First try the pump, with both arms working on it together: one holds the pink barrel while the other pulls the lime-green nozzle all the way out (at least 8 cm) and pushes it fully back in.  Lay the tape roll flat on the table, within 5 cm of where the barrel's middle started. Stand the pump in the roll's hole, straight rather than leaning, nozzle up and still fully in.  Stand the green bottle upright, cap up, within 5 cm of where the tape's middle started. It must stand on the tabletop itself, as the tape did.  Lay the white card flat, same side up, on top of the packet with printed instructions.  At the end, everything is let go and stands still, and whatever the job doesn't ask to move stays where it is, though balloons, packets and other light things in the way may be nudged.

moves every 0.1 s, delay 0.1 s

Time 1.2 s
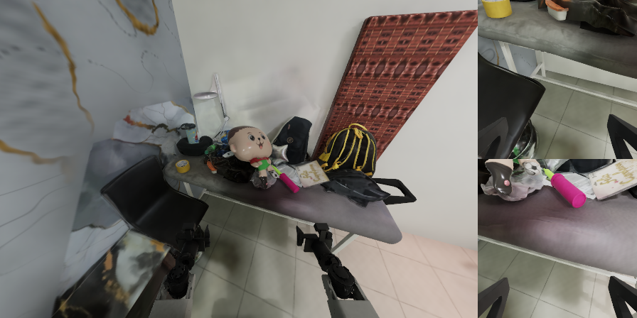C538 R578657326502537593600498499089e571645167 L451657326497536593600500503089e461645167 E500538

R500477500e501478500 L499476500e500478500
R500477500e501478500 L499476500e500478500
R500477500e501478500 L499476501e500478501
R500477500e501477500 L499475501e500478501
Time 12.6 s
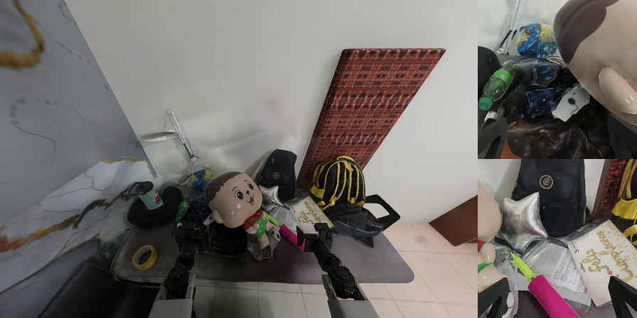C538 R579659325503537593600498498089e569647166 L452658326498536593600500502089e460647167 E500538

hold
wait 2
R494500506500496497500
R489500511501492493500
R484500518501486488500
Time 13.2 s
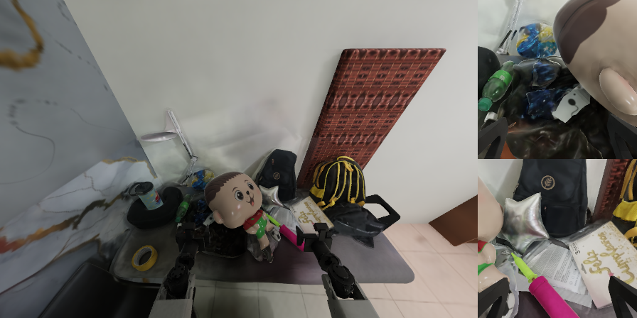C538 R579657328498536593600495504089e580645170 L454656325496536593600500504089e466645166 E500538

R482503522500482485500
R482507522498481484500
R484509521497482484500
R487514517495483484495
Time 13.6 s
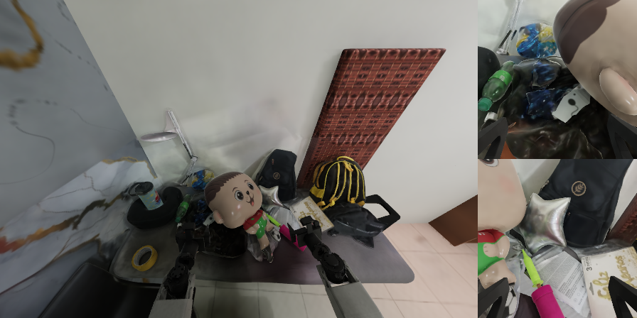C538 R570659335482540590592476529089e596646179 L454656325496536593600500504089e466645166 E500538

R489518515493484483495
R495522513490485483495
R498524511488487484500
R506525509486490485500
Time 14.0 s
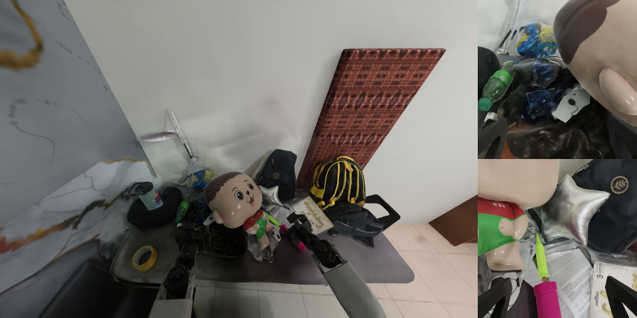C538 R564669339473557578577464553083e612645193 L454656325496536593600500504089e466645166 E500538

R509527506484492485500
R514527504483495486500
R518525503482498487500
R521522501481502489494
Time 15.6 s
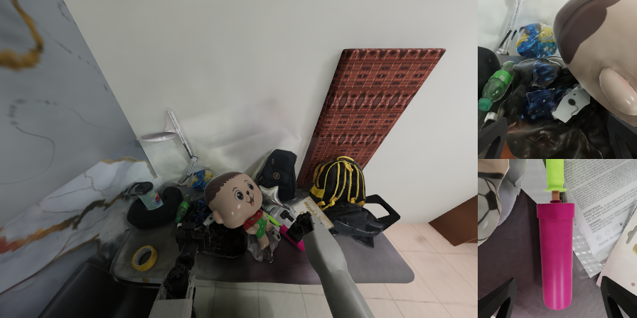C538 R577692336500597525573482566075e585654216 L454656325496536593600500504089e466645166 E500538

R502499500
R502499500
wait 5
R500510502496500500500
R501520503492501499500
R502533506488501498500e481499525
R500538508487501498500e472499530
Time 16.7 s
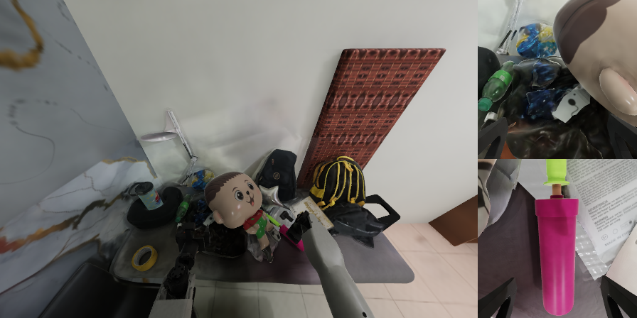C538 R579698336502598518573486567075e585654219 L454656325496536593600500504089e466645166 E500538

R494538507490501500500
R488534505493500502500
R495525503496500501500e470498512
R497518501e467498507
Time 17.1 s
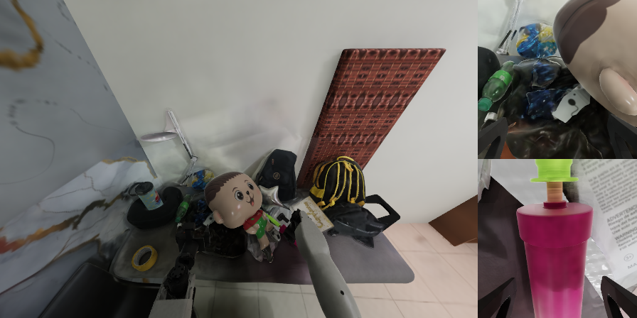C538 R580713338504600504574494568075e576654227 L454656325496536593600500504089e466645166 E500538

R493509500499500501460
R485503500499499502460
R494499501500500500471
R498498501501500500487
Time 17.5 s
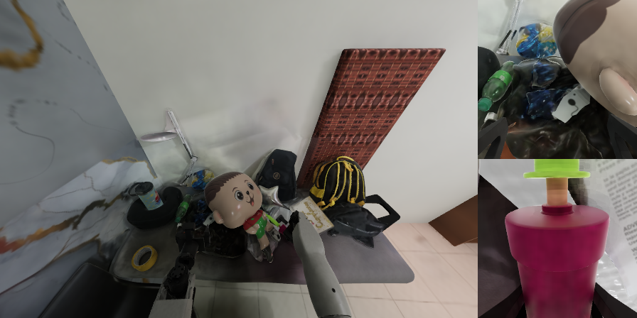C538 R578716338503600503574495567046e570654229 L454656325496536593600500504089e466645166 E500538

R499499500500500500487
R498499500500500500487
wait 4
R501488498502500502490 L507497499501503499500
R503477496504499504490 L514496497501506499500
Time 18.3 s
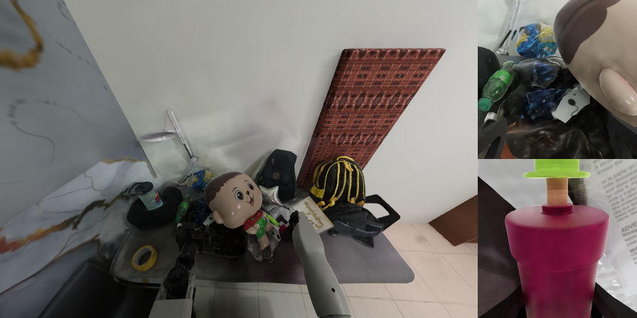C538 R578715338503600504574495567046e570654227 L454656325497536593600500503089e465645166 E500538

R505463494507499507490 L522494494502510498500
R506457492509498509490e493501480 L526493493503512498500
R504458491511496512490e492501478 L528493492503513498494
R496462491512494514490 L529493492503513499494
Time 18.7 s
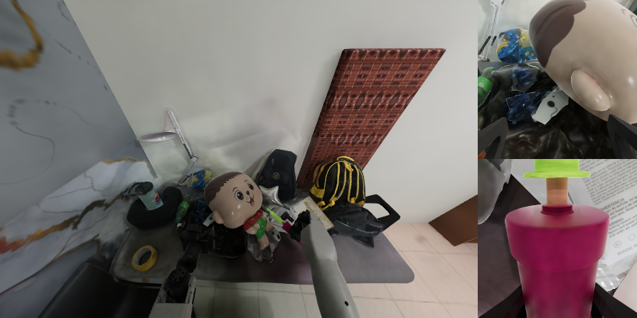C538 R582702337493599514573495568046e571654222 L463654323510533594599497490088e461644164 E500538

R485468489512490518490 L530492491503513498494
R488471488513490519490 L530492491503513498500
R491473488513490519490e518499475 L529492492503513498500e479496498
R489473488513489519490e524499475 L528492492503513498500
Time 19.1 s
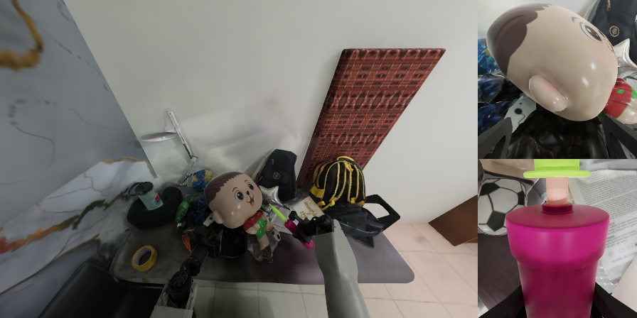C538 R577689333466589529564500577046e570655214 L475651321528528592596495472081e455642162 E500538

R491475486512489517490 L527492492503513498494
R496477487512491516490 L528492492504513498494
R486480485511491519490e511497480 L531491492504514498494
R476482483511490523490e513497478 L530491493503514498500
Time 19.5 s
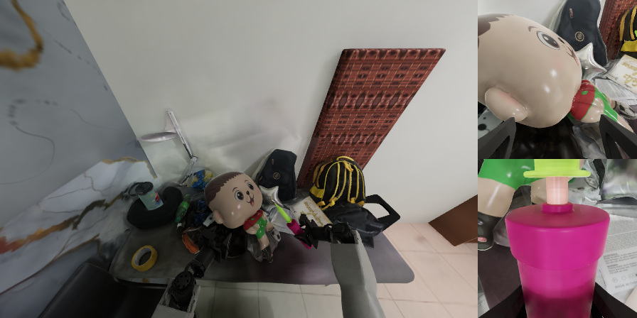C538 R574679329440571536553501585046e575655207 L487649317546523586589493455075e448641162 E500538

R479487478510490522490 L528491494503513498500
R485490479509492521490 L527492494504513498500
R479490479508492522490e508496481 L528493493504513498495
R472488479509491523490e514496480 L528492493503513498495
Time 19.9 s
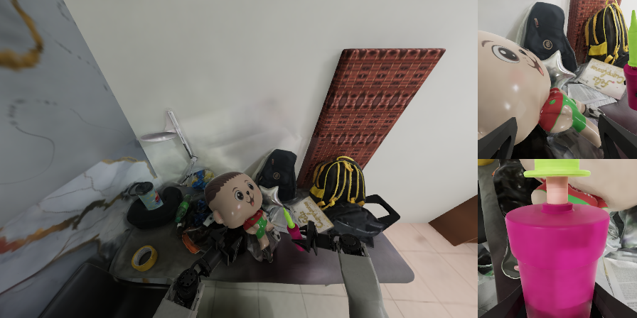C538 R563671321414537535539502592046e576654199 L501645313563516576577493437071e443642166 E500538

R478490476508490522490 L529491494503513498494
R486491477508492521490 L529491494504513498500
R484491483507494518490e512496489 L528492494504513498500
R482492488506495515490e520496489 L527492494504513498500
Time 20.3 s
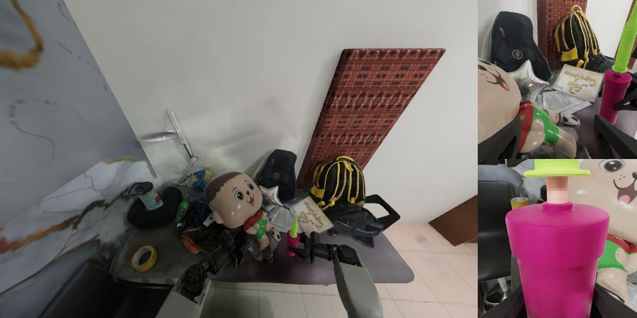C538 R555667313404507527527501596046e579653195 L513642310577511563564494423065e439644172 E500538

R493497491503496507490 L527491495504513498495
R506500497 L528491495504513498495
R503500500e524495495 L528491494504513498494
Re528494494 L528491494503513498500
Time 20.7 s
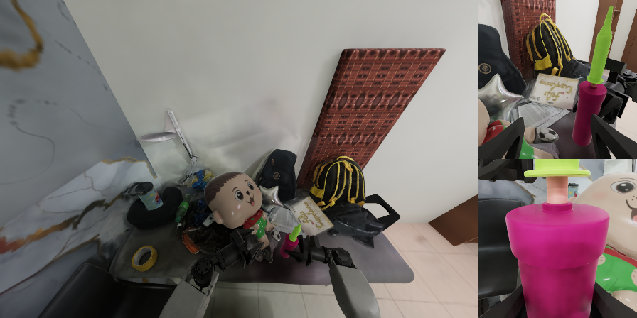C538 R552666312403499525525500597046e584652193 L525639307588505548548496412059e437646180 E500538

R502500497 L527491495503512498495
R506499500 L527491496504512498500
R498498501 L522492496503510498500
R494499499e520495496 L517494498502508499500
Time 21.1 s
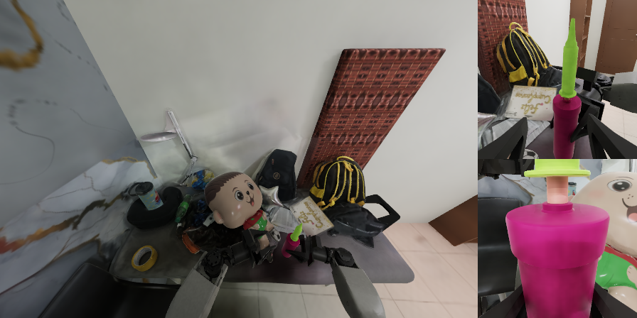C538 R554667311403501524524499597046e589652192 L535637304594502534534498406054e437648187 E500538

R498498500e521495497 L509496500502504499500
R505501499 L503498501
R506499501
R497499500
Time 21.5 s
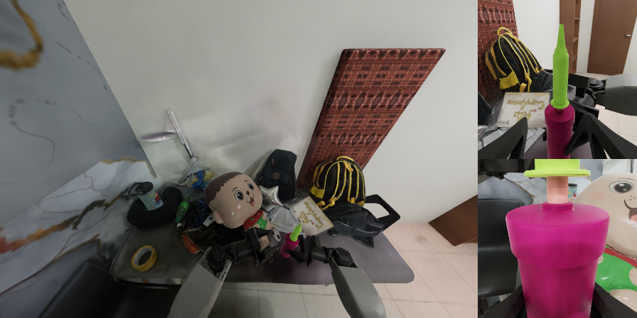C538 R555666311403501524524499597046e593651191 L538635304596500529529500404054e438649192 E500538

R495499499
R499499500
R501498501
hold
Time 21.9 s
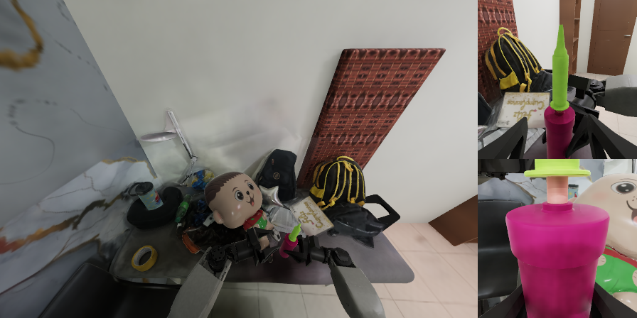C538 R553666311403500523523500597046e593651191 L538635304596500529529500404054e438649192 E500538

hold
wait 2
L512499503
L524499505
L540498510500500500495
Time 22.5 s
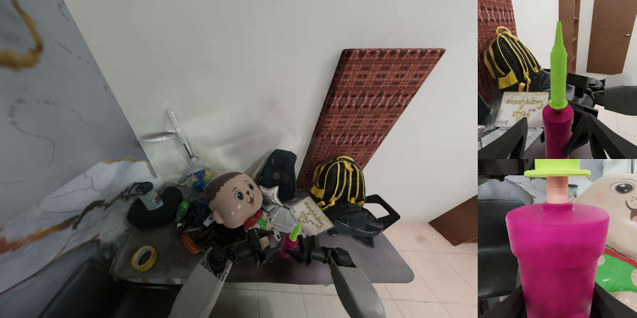C538 R553666311403500523523500597046e593651191 L542637304596501528528500404054e441650194 E500538

L548495515500500499495
L543495514500500499493
L535495512
L517496508500499500490
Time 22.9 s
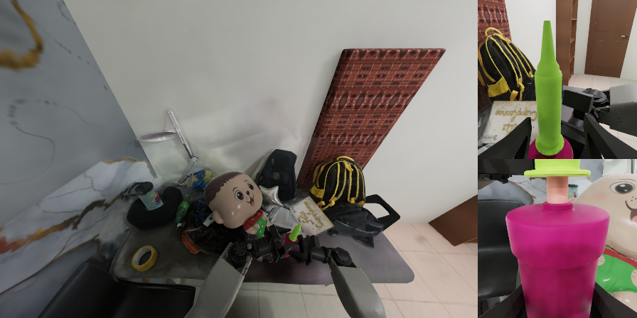C538 R553666311403500523523500597046e593651191 L559635308596499528528500404044e451653199 E500538

L505497505500499501490
L499500503500499501490
L499500501500500501490
L500499501500500500490
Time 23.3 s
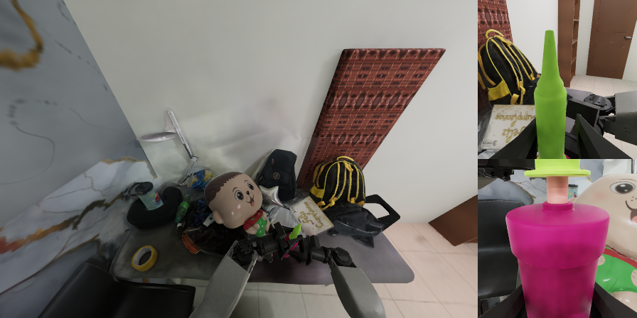C538 R553666310403500523523499597046e593651191 L560635309596499529529500404028e454654201 E500538

L500499500500500500490
L500499499500500500490
L500499499500500500490
L500499499500500500495
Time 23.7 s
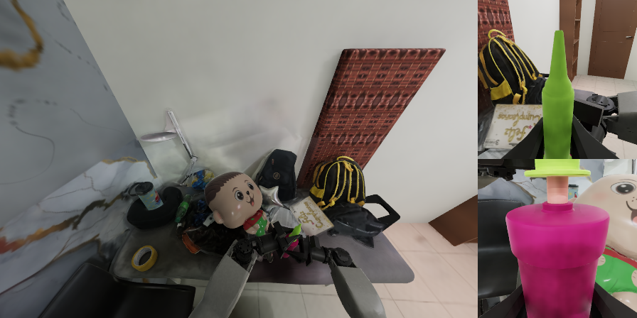C538 R553666310403500523523500597046e593651191 L560635310596500529529500404021e454654201 E500538

L500499500500500500495
L500499500500500500495
L500499500500500500505
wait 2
L500490499
L501482499
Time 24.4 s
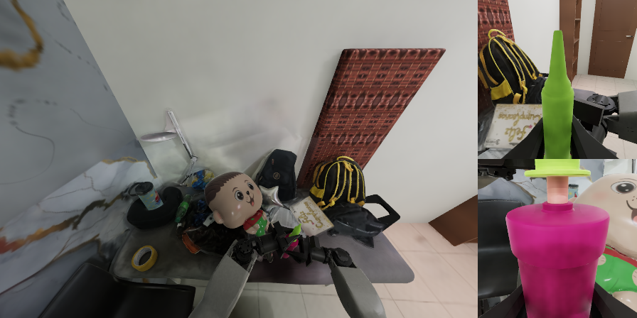C538 R553666310403500523523500597046e593651191 L560635310596500529529500404021e453654202 E500538

L501469499
L501460499
L501457498
L501458498
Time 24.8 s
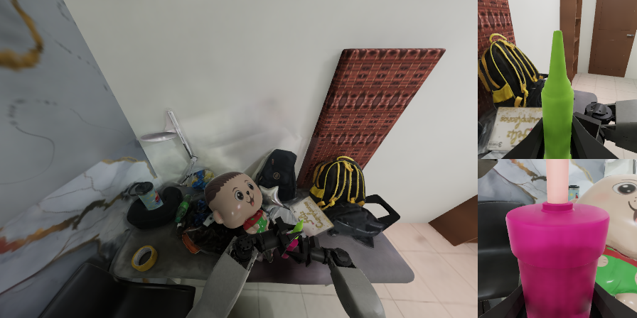C538 R552666310403499522522500597046e593651191 L559624309595502530530500405021e454654204 E500538

L501461499
L501465499
L501473499
L501480499
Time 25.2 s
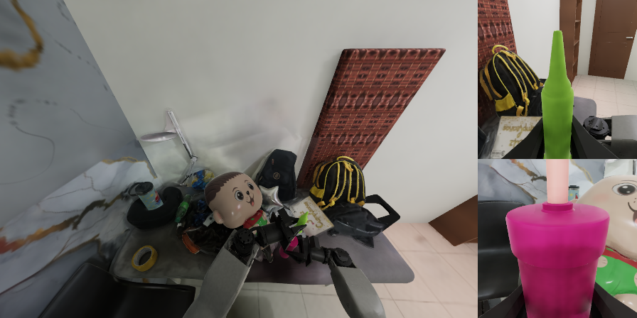C538 R552666310403499523523500597046e593651191 L559613309596501530530501404021e456654207 E500538

L501487499
L501492500
L501495500
L501495499
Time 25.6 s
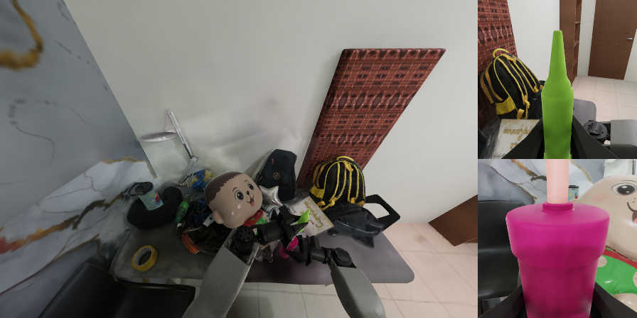C538 R552666310403500523523499597046e593651191 L559611309596501530530501404021e456654208 E500538

L501495499
L501495500
L501495499
L500496499
L500496499
L500496499
L500496499
L500497499
L500497499
L500497499
L501497499
L501498499
L500498499
L500505500
L500513500
L500525500
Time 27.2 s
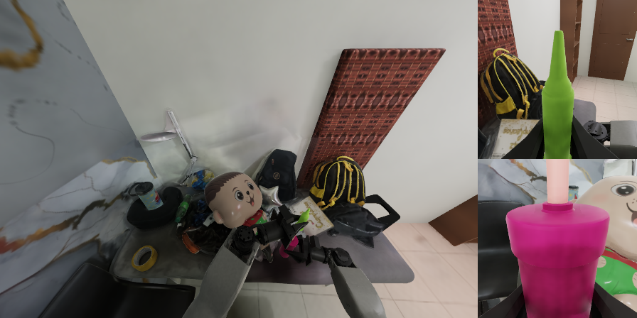C538 R553666311403500524524499597046e593651191 L560611310595500530530500405021e456654207 E500538

R499499498 L500536500
R498497498 L500544500
R498496499 L500550500498500504500
R498495500 L499549500498500504500
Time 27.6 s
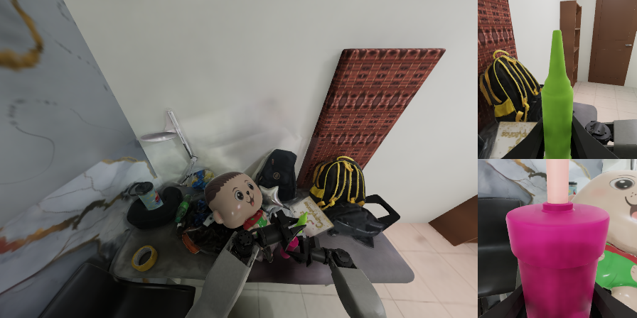C538 R554668310403501524524500597046e593651191 L560620310595496530530500405021e456654204 E500538

R498496500 L499546500499500504500
R498496500 L499540499499500504500
R499496500 L499536499499500504500
R500497500 L499530499499500504500
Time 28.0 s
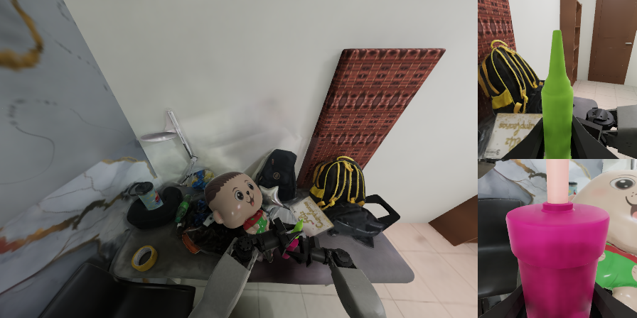C538 R553668310403501524524500597046e593651191 L560629310595496530530500404021e455654202 E500538

R500497500 L499525499500500504500
R500498501 L499520499500500504500
L499517499499500504500
L499515499499500504500
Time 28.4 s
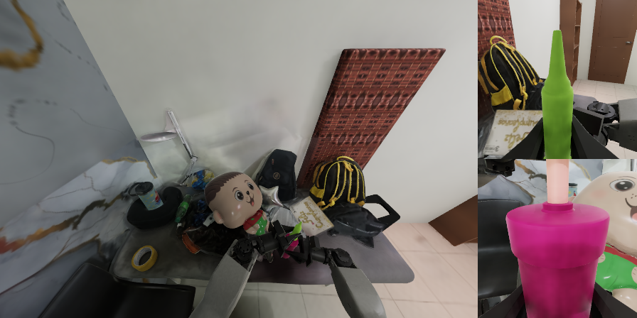C538 R553667310403500524524500597046e593651191 L560633310595496530530500404021e454654201 E500538

L499514499499500504500
L499514499499500504500
L499514499499500504500
L499512499499500504500
L499508499
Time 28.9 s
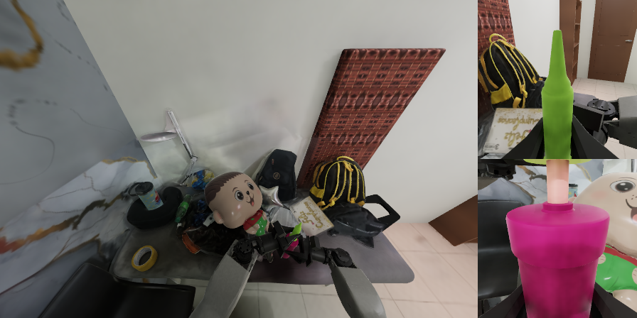C538 R553667310403500523523500597046e593651191 L560635310596497529529500404021e454654201 E500538

L499504500
hold
hold
L500501500500500500528
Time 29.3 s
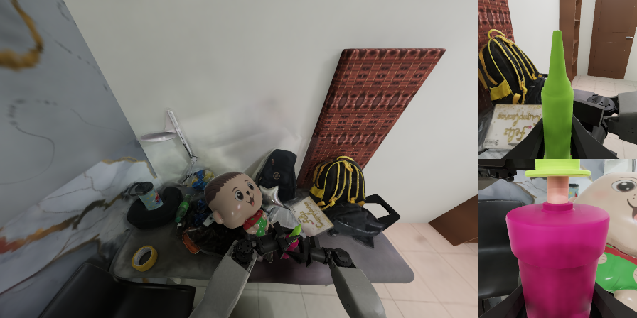C538 R553667310403500523523500597046e593651191 L560636310596499529529500404021e454654201 E500538

L500500500500500500528
L499498501501500500518
R500500497 L498494503
R500500498 L499495503
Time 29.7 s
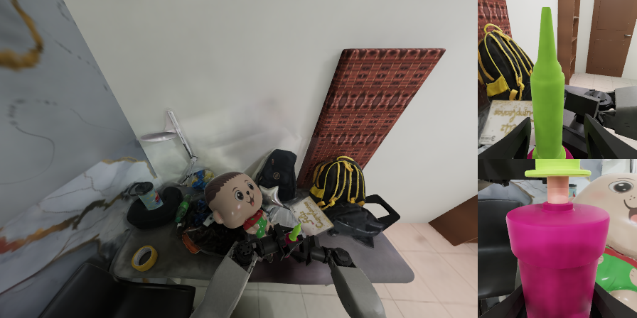C538 R553667311403500524524499597046e593651191 L560638309596501528528499404047e453654201 E500538

L500495502
L500495502
L486497499
L471498496500499500500
L449503496500497503500
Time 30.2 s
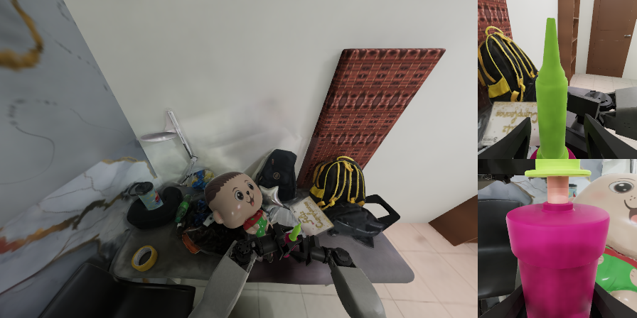C538 R553667311403500524524499597046e594651191 L555636310596500529529500404047e449653199 E500538

Re511496498 L437509493499496506500
Re513496498 L433511496499495508500
L433512501500494509500
R513500502500503500490 L437512503499494509500
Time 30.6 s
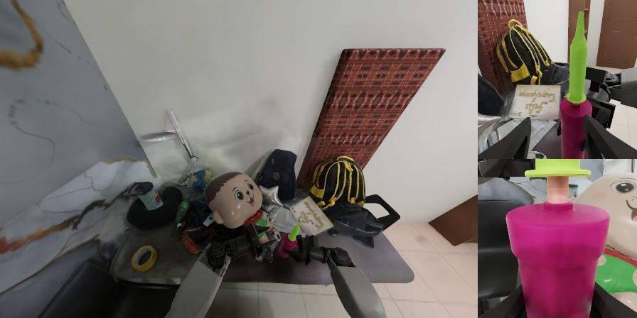C538 R553667311403500523523500597046e596650191 L532638310593507536536503407047e436649193 E500538

R520502503500505501490 L439511504499494508500
R535504504499509501490 L438511504499494509500
R543506505499511500490e515493491 L435511505499494509500
R548508506499512500490e516493491 L433511505499494510500
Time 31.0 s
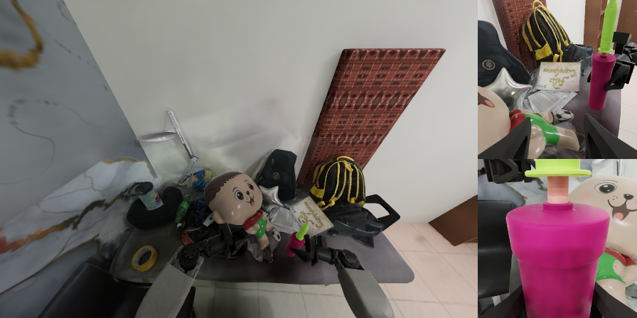C538 R562667312405499531531499595046e597650190 L506642313588517545544507411047e423643187 E500538

R549508505499511500490 L434512506499494510500
R549507507500511500490 L437513506499493510500
R547507507500511500490 L437515507499492510500
R549507507500512500490 L440523511499491512500
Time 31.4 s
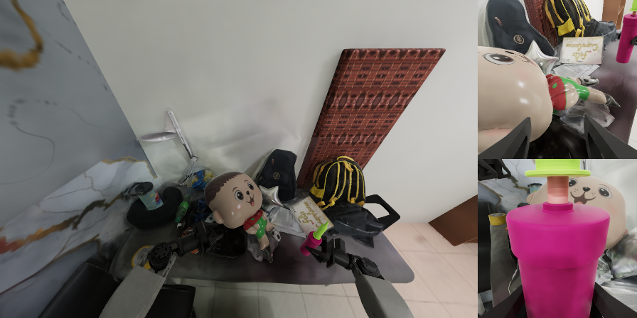C538 R585670315412500548548500588046e601648188 L476646317578530554553514416047e410635182 E500538

R551507507500513500490 L444529514499489514500
R550506507499512500490 L452534519499488516509
R549506508499512500490 L458537520499487516509
R549505508500512500490 L469539524499488514509
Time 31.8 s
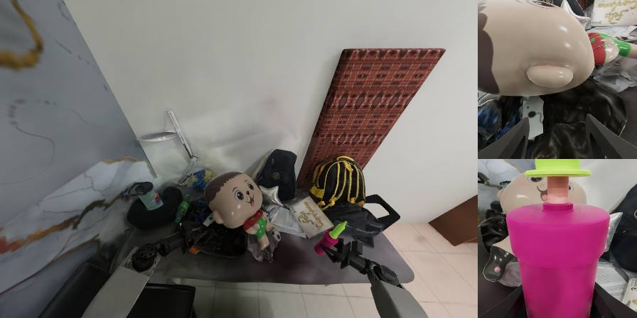C538 R605673318422500562562500578046e604647188 L456659324560546566561527426055e406632182 E500538

R549505508500512500490 L477538528500490513505
R548504510500511500490 L494533531500493508500
R549503511501511500490 L504528533500495505500
R541502510501510500490 L512520529
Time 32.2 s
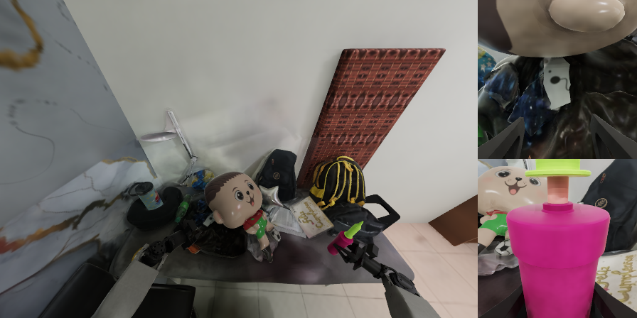C538 R621676319431501572572501569046e606647190 L451672333546554570564535431059e407635187 E500538

R533501508501508500490 L513514523
R516500505500504500490e510496503 L505505514
R505498504e508496501 L500501506
R502497503
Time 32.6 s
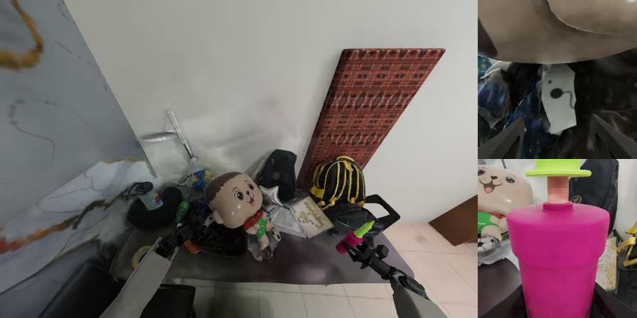C538 R633678322439501579579501561046e608647192 L455678341545554571565535432059e412639195 E500538

R500497503
R500497503
R500497502
R500497501
